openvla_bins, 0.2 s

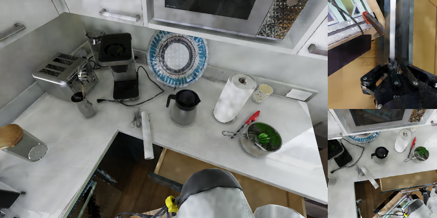R 346 522 718, -15 10 98, 32 -94 15, 16. Camera 815, 0 -59 -81

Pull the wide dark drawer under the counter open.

128 129 128 128 129 128 107
